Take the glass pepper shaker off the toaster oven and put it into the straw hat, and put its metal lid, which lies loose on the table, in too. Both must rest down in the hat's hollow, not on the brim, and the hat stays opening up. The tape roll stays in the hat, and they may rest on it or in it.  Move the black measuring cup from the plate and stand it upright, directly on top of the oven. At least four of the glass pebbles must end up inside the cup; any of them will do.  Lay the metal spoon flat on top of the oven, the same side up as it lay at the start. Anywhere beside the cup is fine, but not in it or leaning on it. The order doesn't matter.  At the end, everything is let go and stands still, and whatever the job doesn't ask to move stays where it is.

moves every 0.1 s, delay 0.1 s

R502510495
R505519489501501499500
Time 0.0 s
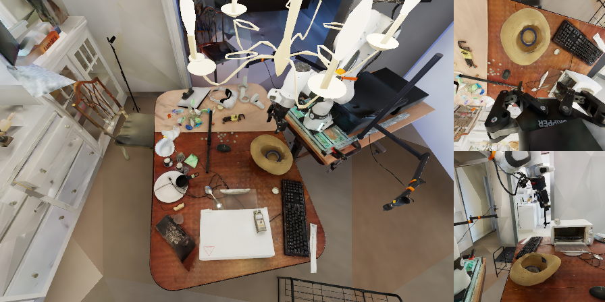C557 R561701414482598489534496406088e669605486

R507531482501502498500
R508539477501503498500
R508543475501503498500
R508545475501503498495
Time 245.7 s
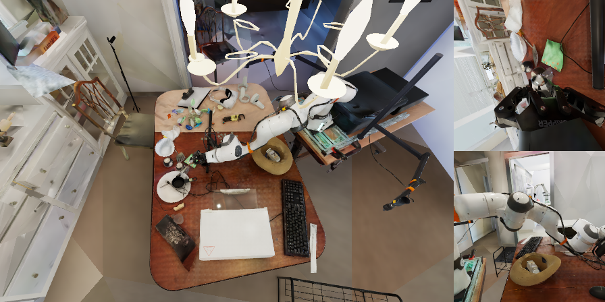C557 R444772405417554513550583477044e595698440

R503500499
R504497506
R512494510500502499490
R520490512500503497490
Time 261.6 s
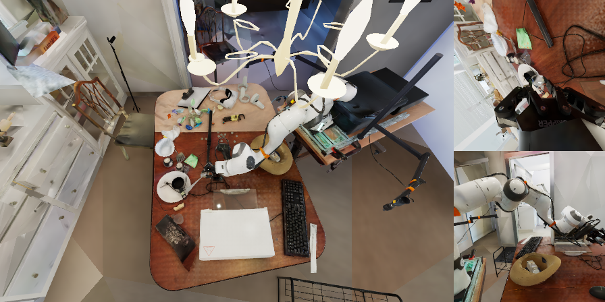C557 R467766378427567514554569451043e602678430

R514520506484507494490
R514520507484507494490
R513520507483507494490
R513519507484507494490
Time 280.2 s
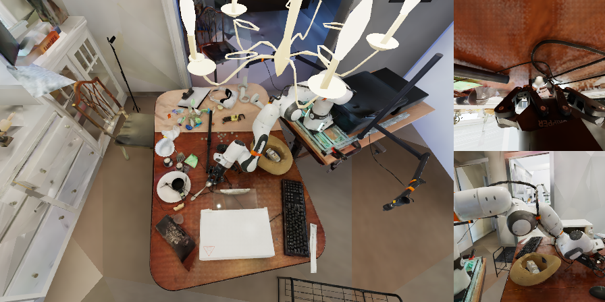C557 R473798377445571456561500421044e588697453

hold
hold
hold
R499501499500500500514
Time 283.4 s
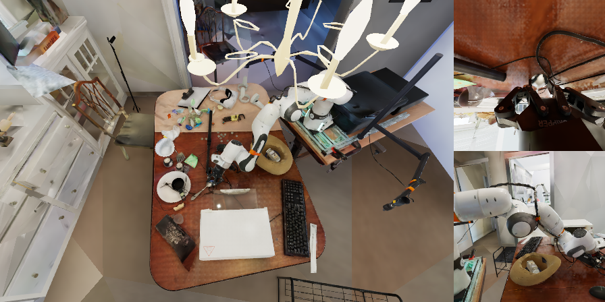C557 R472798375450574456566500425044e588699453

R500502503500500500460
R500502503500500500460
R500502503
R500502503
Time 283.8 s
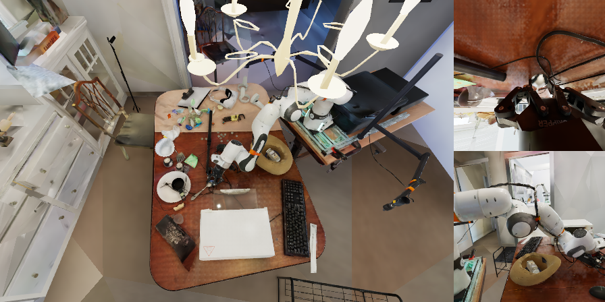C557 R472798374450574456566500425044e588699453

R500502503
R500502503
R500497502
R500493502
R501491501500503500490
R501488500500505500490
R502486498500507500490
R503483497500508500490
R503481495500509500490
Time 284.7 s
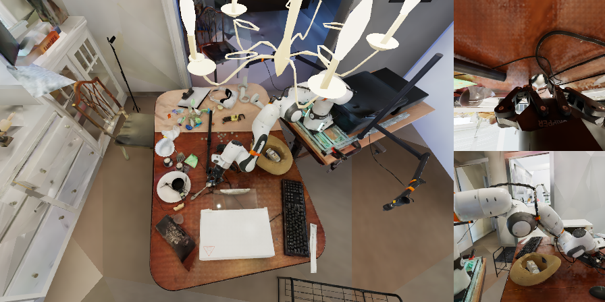C557 R472798375449574457564500423044e588699452

R504479494499509500490
R503479495499507500490
R502479497499506500490
R500480499499505500490
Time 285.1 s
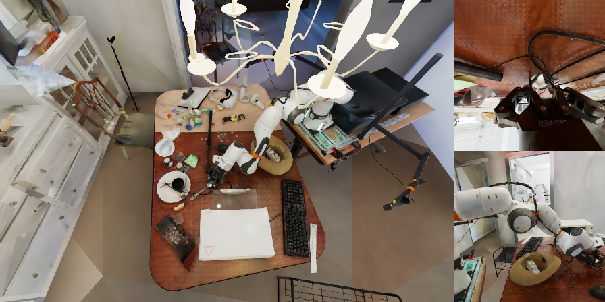C557 R473798373447575460561501421044e590698448

R499480500498504500490
R499480500498504500490
R499480499498504500490
R500482499499503500490
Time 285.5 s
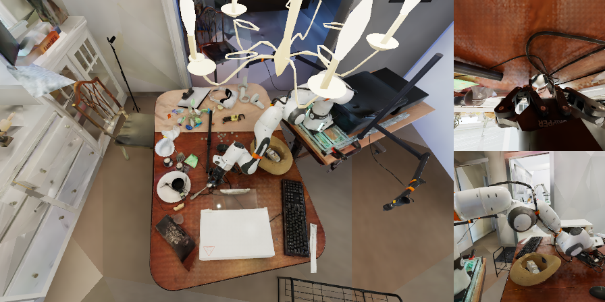C557 R473797374446574461559500419044e590697448

R503486498
R505493498
R505500499
R504504500
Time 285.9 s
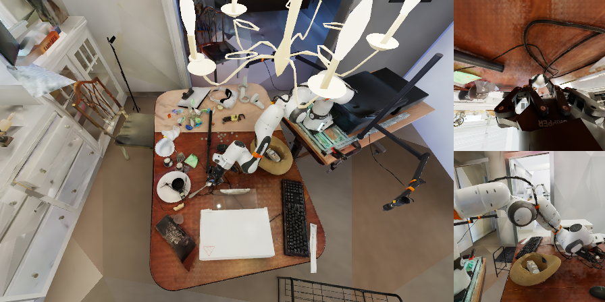C557 R472792373445574461557500418044e590692447

R501505501
R499503500
R498501499
R498500498
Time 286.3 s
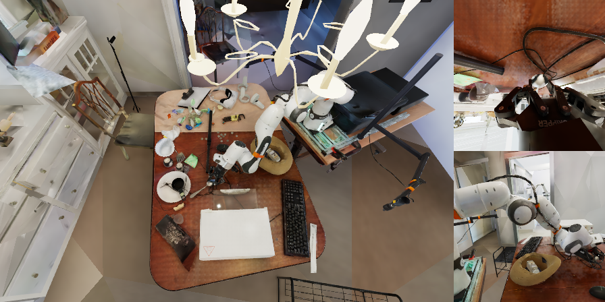C557 R473793374446575462557500418044e590691447

R498500498
R498500498
R498500498
R498500498
R498500498
R498500498
R498501498
R499501499
R499502499
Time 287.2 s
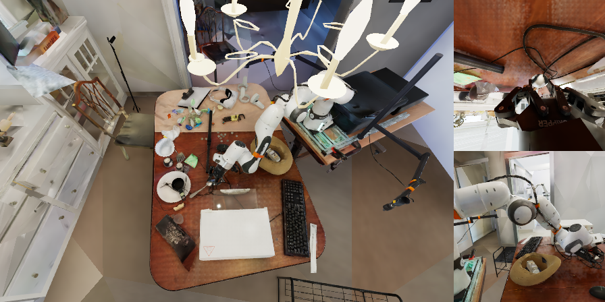C557 R473793373445574462557500418044e590691447

R500502499
hold
hold
hold
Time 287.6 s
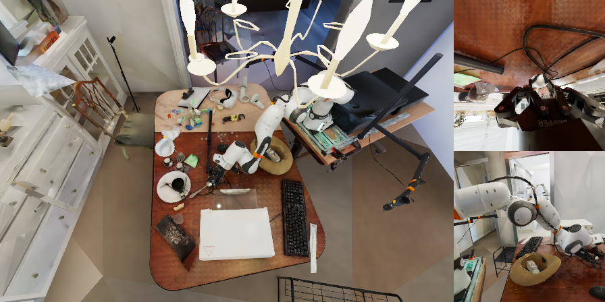C557 R473793373445574461557500418044e590692447

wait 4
R497499498
R493498496500500499490
R491498494500501498490
R489499492
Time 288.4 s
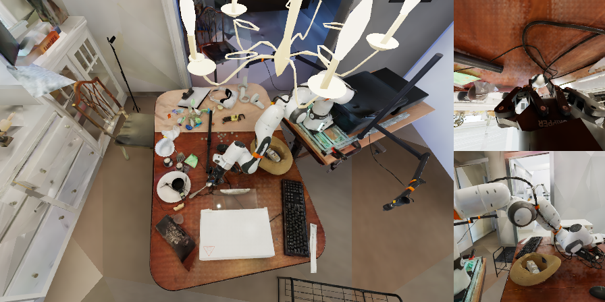C557 R472793372445574461557499418044e590693446

R488499492500502499490
R488501493501503499490
R491502495
R492502495
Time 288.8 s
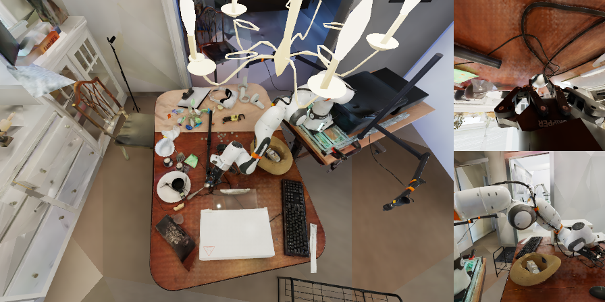C557 R469792371446575462557499418044e591697446

R492501494
R490501495
R490500495
R492501497
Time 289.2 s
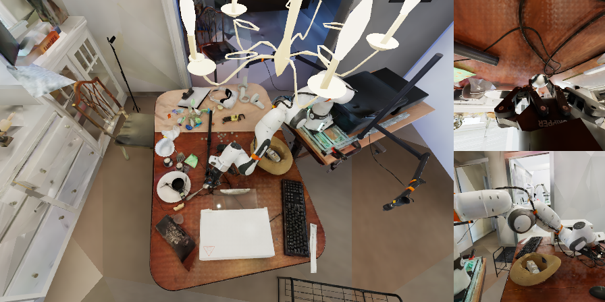C557 R467792369447576463557499418044e593702445

R495501498
R497501499
R498501499
hold
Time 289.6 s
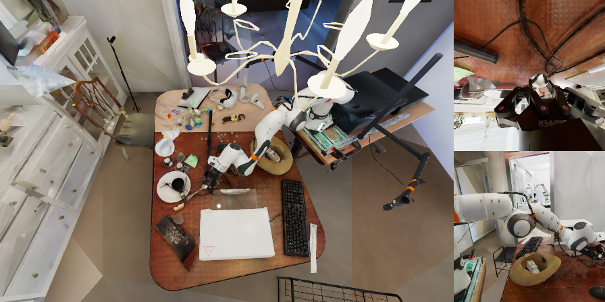C557 R466792368446575462556499417044e594706445

hold
hold
hold
hold
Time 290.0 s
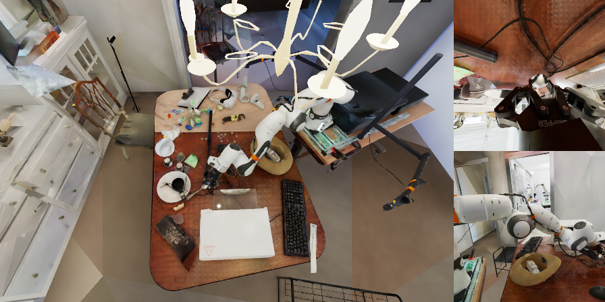C557 R466792368446575463556499417044e594708445

hold
hold
hold
hold
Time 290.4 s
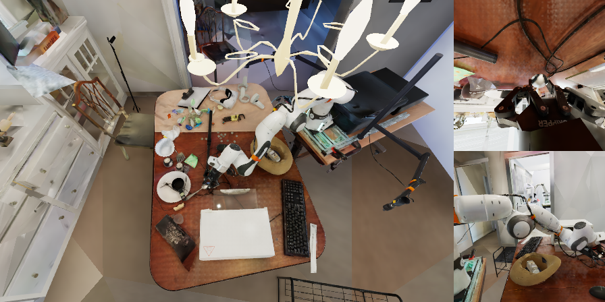C557 R466792368446575463555499417044e594708445

hold
R499498500
R498496499
R498494499
R497493499
R497494499
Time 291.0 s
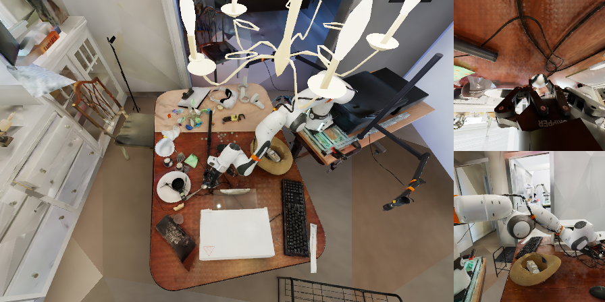C557 R465791368446575463555499417044e594708445

R497493499
R497493499
R498493500
R498493500
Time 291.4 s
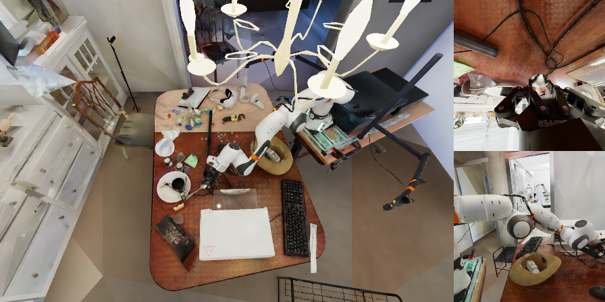C557 R464789368446575463555499417044e594708445

R499492501499501500490
R498490501
R498488501
R499490502
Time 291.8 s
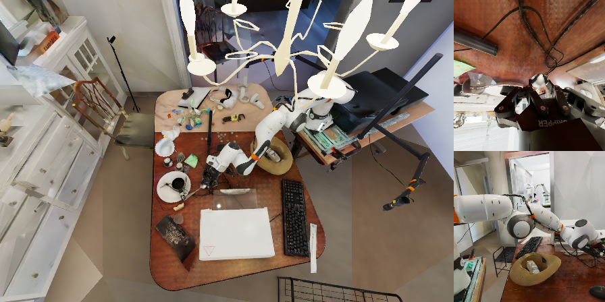C557 R464788367445575463555499417044e594708445

R500493502
R501496503
R501497503
R501497503
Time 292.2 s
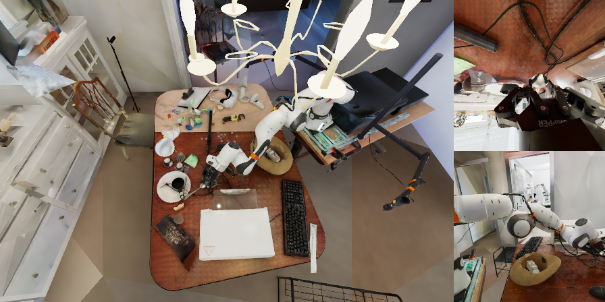C557 R463787367445575463555499417044e594707445

R501497503
R503499503
R505505504
R507512504
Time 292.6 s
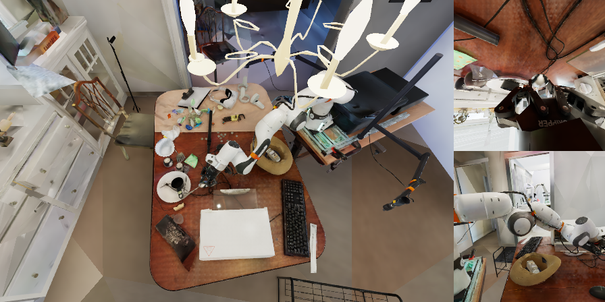C557 R462783367444573462555499416044e593705445

R508515503
R507513502
R504508500
R501502499
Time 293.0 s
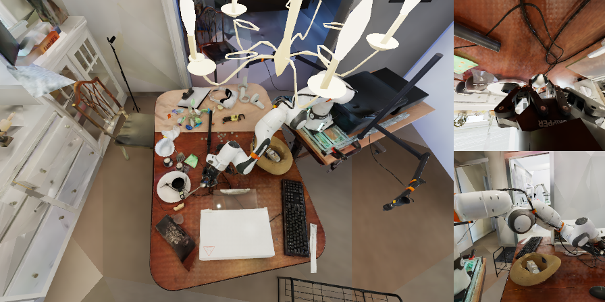C557 R464786368445575463554498416044e593702445

R499498499
R498497499
R498498499
hold
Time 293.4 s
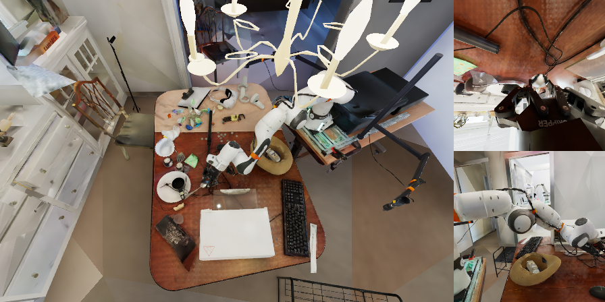C557 R464786368445575463554498416044e593702445

hold
hold
R498498500
R498496500499500501490
R497495501
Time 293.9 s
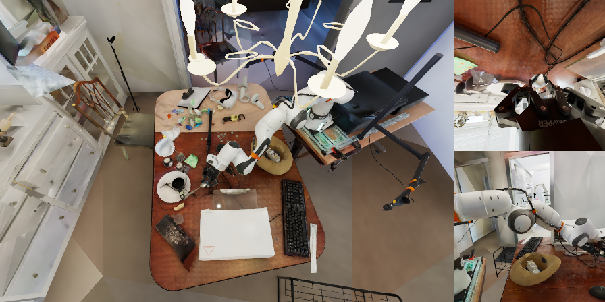C557 R464786368445575463554498416044e593702445

R497494502499500502490
R497494502
R497494503499500503490
R498493504
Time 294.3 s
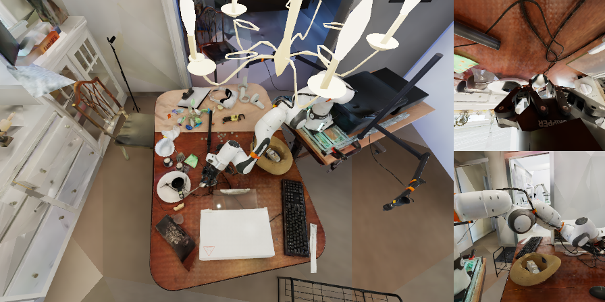C557 R463784368444574462554497416044e592702445

R498493505498500502490
R499491506497499500490
R500489508496499498490
R500488510496499496490
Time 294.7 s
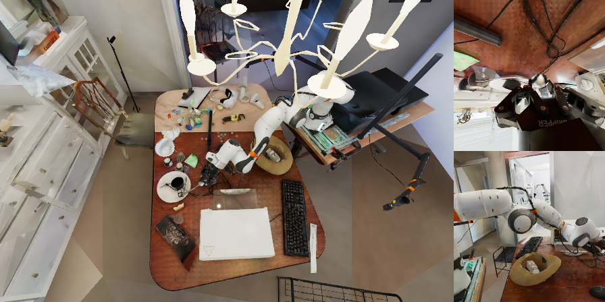C557 R461781369443571459553494415044e591700447

R501487511495499495490
R503488510495498494490
R505491510494498494490
R508493511494498493490
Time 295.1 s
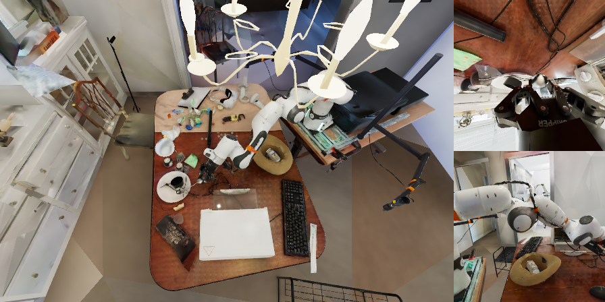C557 R459776372445570454552486416044e589695451

R510495511494498493490
R515497513496498494490
R520498515498499495490
R523499516500500496490
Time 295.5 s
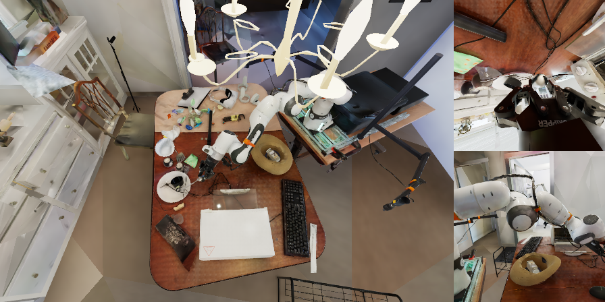C557 R460774374449569449552478417044e586690455

R525499517501501496490
R525498518503501496490
R524496519505502495490
R523494521507502495490
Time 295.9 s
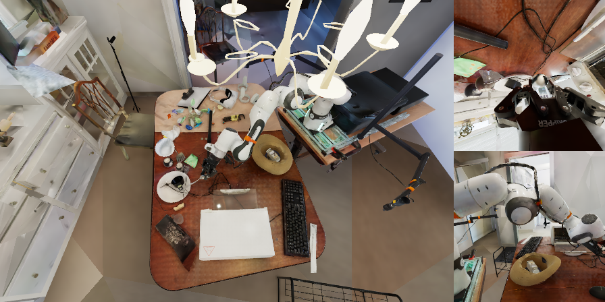C557 R465773376451570449552477418044e585682459

R521492524509503494490
R519491526511504494490
R518491526511504493490
R517491525512504493490
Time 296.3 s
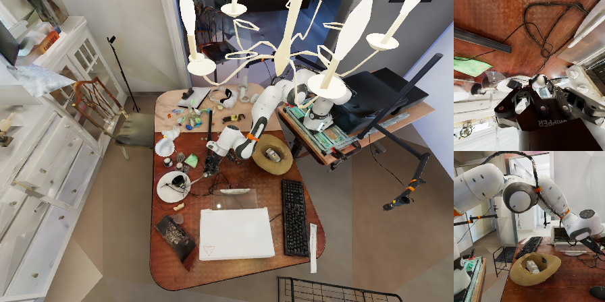C557 R469771379453575454551481416044e586673458

R516491525512504493490
R515492526512504494490
R514492525511504494490
R512493525511504495490
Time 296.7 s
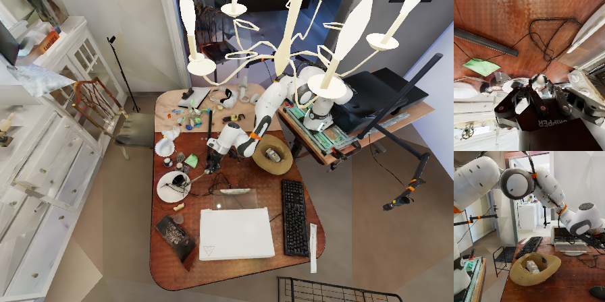C557 R472768384455582463549488414044e589664454

R511494525511504496490
R510495525511503497490
R509495524511503498490
R508496524512502499490
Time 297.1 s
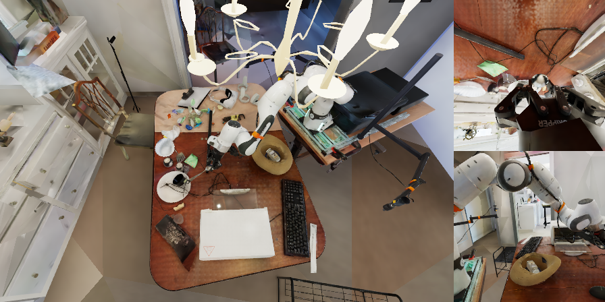C557 R473766389457586472547495412044e592659451

R507496524512502499490
R506496523511502500490
R504496522511502500490
R503496522511501501490
